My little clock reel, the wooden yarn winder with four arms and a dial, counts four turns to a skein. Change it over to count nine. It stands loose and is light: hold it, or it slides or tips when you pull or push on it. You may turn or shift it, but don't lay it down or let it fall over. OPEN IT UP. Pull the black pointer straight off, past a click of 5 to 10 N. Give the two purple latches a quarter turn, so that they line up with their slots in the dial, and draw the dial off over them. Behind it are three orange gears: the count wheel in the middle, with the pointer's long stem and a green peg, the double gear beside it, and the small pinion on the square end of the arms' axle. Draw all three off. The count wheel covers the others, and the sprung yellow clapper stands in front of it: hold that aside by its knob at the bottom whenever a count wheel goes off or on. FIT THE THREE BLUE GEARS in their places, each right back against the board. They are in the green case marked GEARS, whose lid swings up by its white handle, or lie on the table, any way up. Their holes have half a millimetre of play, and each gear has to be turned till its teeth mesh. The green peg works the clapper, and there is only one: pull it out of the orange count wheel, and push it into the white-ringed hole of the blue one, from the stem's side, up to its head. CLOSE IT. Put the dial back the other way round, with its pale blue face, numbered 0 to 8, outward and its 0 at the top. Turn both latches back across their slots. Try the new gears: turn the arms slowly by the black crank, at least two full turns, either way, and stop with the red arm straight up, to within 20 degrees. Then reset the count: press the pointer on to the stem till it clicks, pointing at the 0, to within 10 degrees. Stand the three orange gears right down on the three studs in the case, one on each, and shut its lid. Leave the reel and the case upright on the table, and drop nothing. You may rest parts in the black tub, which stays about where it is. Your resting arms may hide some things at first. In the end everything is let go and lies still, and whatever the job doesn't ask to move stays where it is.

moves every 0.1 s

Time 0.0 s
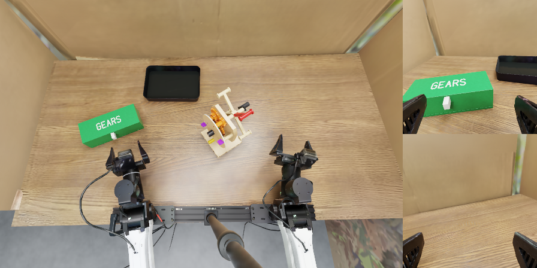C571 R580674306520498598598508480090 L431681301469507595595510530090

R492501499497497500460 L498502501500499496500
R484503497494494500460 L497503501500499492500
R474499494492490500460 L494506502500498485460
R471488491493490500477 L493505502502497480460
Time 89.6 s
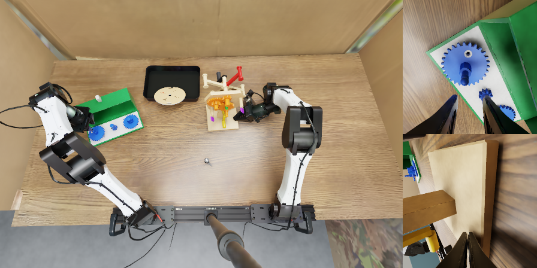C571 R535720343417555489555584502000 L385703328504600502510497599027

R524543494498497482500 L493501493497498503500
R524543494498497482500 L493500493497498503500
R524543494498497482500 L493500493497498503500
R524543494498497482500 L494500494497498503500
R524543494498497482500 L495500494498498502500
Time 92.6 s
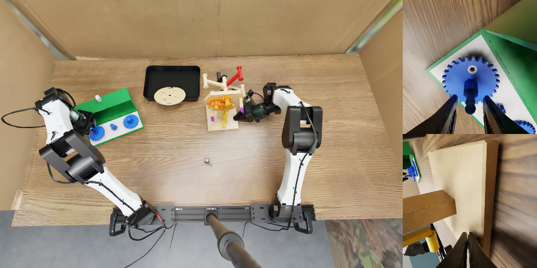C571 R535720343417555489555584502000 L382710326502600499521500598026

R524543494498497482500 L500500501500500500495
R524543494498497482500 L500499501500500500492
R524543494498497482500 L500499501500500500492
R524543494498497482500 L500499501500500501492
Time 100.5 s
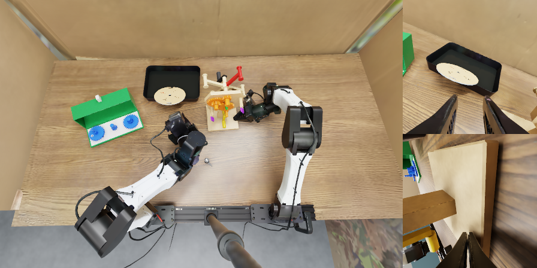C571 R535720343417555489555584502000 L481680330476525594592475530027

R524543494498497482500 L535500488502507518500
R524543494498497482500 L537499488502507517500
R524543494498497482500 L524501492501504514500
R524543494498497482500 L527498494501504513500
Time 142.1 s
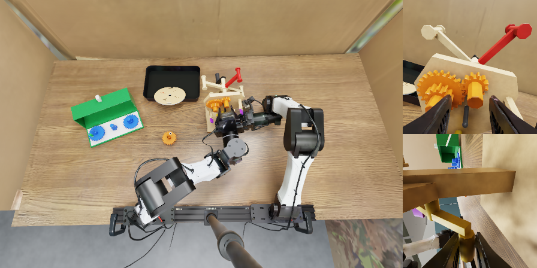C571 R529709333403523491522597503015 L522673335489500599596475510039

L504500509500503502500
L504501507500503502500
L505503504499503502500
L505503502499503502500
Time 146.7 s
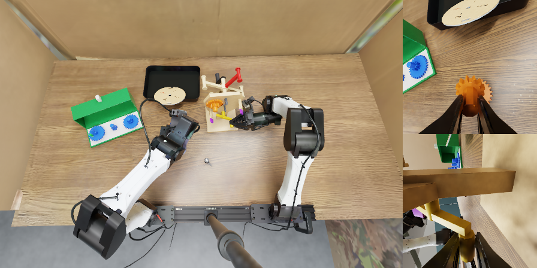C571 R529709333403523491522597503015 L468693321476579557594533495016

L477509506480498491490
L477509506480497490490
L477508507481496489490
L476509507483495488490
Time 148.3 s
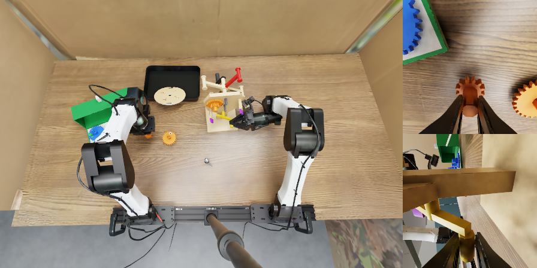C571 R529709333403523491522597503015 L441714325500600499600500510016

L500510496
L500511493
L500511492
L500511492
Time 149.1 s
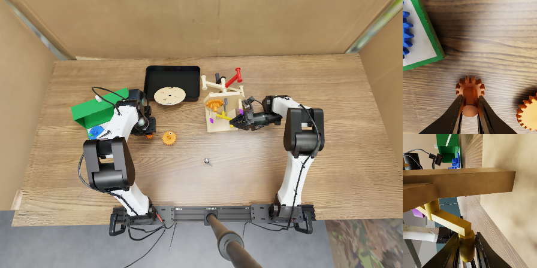C571 R529709333403523491522597503015 L441718325500600499600500510016

L500504492
L500503492
L500504492
L500504492
L500504492
L500502495499500500525
L500501498500500500525
L500500498500500500516
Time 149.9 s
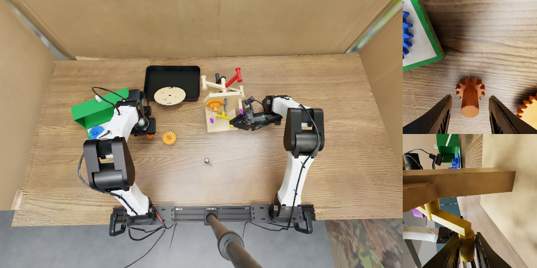C571 R529709333403523491522597503015 L441718325500600499600500510039

L500500498
L500493503502500500500
L499485509505499500500
L498474509505497500492
L497463509505495500492
L492459505503488500494
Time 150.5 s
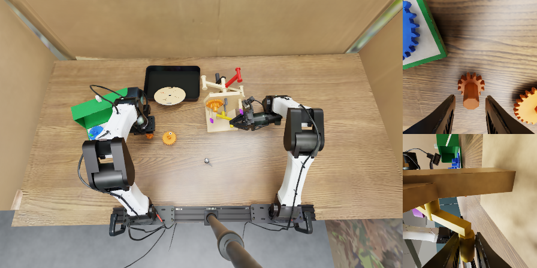C571 R529709333403523491522597503015 L440715325500600497599500511031

L488460501502481500500
L484463504503475501500
L483466508505473501500
L482470511507472502500
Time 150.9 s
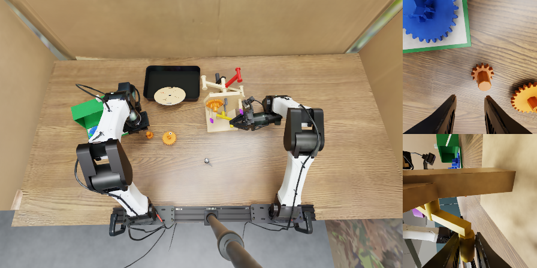C571 R529709333403523491522597503015 L435708325501600495595501532030

L481473510506472502500
L482475508505472501500
L481477508505471501500
L481480508504471501500
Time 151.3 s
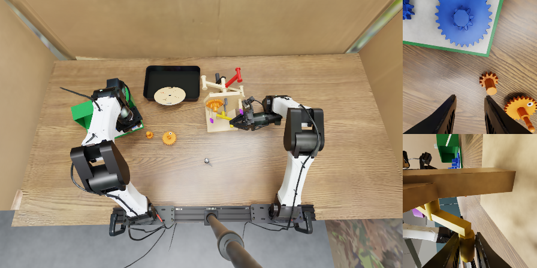C571 R529709333403523491522597503015 L430703326501600497585500553030

L481482507503471501500
L482485507502472501500
L482488506501471501500
L481490506501471501500
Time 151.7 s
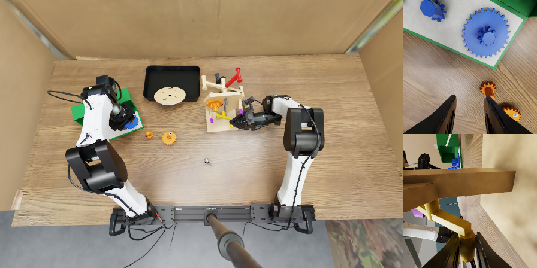C571 R529709333403523491522597503015 L424700328501600499565500576030

L480489507502471501500
L480490506502471501500
L481490506502471501500
L481491506501471501500
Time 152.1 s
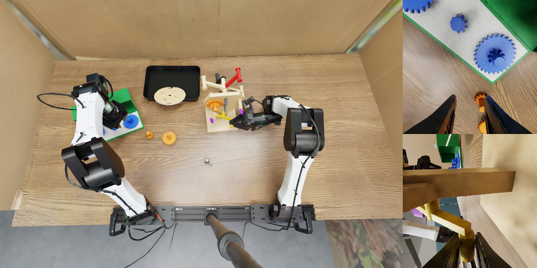C571 R529709333403523491522597503015 L417698330501600500542500591030

L481491506501471500500
L481492506501471501500
L481493505501471501500
L481494505501471501500
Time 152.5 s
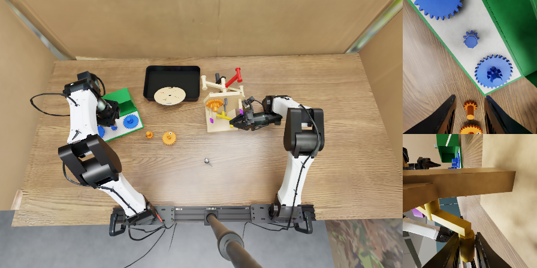C571 R529709333403523491522597503015 L411698331501600500517500599030

L481495505501471501500
L480496504501471501500
L481496504500471501500
L482499504500472500500
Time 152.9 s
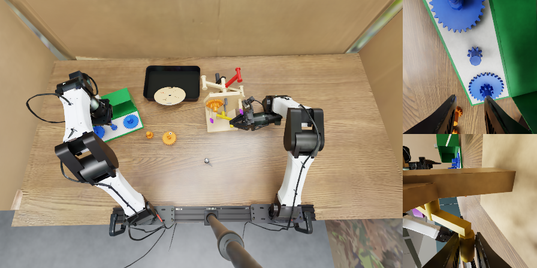C571 R529709333403523491522597503015 L405699333501600500490500599030

L482501505500472501500
L486504504500475501500
L489505503500479501500
L492503502500484501500
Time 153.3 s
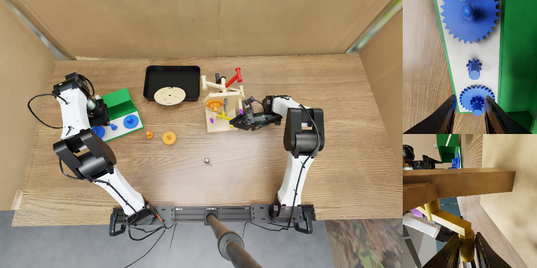C571 R529709333403523491522597503015 L401702333502600498469502595030

L494502502501489501500
L495502503502493501500
L497504502501495501500
L499507499500496500500
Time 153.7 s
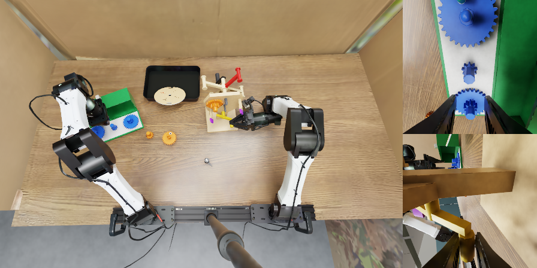C571 R529709333403523491522597503015 L400703335501600501463500593030

L500510498499497500500
L501509496498497500500
L501506495498497500500
L501504495498497500500
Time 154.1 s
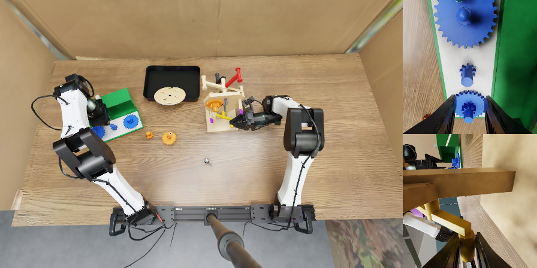C571 R529709333403523491522597503015 L400704335501600501463499593030

L501503496498497500500
L501502496498498500500
L501502496
L501502496
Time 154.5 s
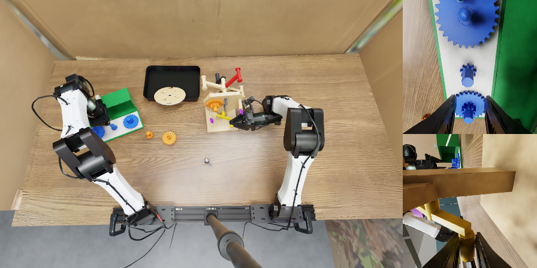C571 R529709333403523491522597503015 L400704335502600501462500592030

L501502497
L500501498
hold
hold
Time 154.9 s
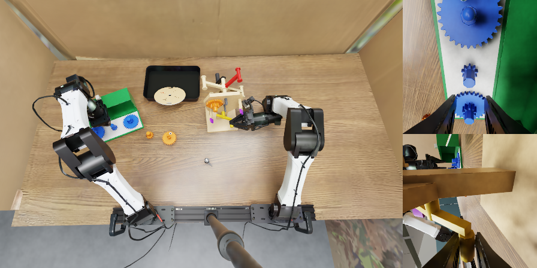C571 R529709333403523491522597503015 L400705334502600500461500592030

L501508499500496500500
L502515500500493500500
L502514500500493500500
L501512501500495501500
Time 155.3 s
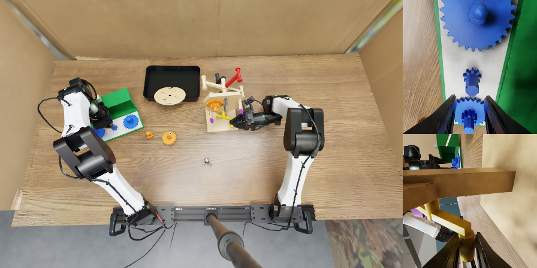C571 R529709333403523491522597503015 L400709334502600500456501590030

L501511501500497501500
L501511501
L500510501
L500507501
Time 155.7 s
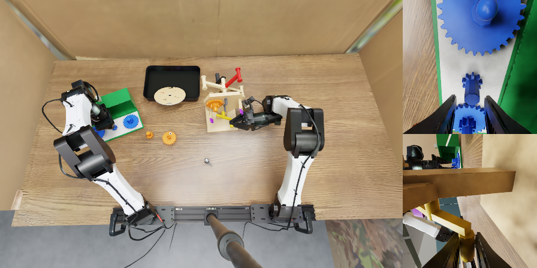C571 R529709333403523491522597503015 L400712334502600500454501589030

L500507501
L500507501
L499509501
L500508501
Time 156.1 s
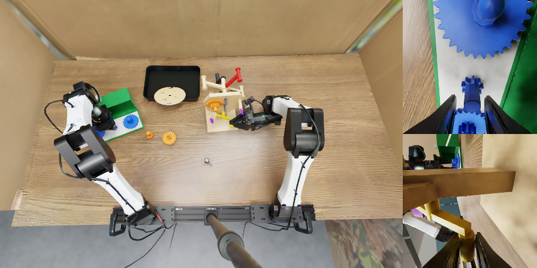C571 R529709333403523491522597503015 L400715334502600500453501588030

L500505501
L500502501
hold
hold
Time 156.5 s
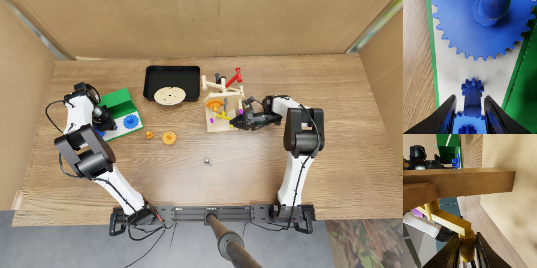C571 R529709333403523491522597503015 L400716334502600500453501588030

hold
L499500500500500501492
L500500500500500500492
L500500500500500500484
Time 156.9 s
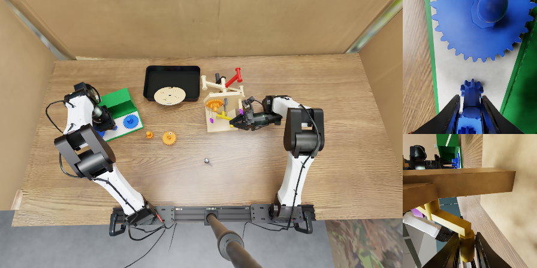C571 R529709333403523491522597503015 L400716334502600500453501588022

L500499501500500500486
L500499500500500500490
L500500500500500500491
L500500500500500500493
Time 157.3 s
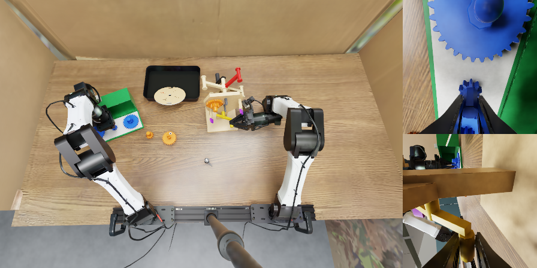C571 R529709333403523491522597503015 L400716334502600500453500588016

hold
hold
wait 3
L498495505502500501490
L495490510505500502490
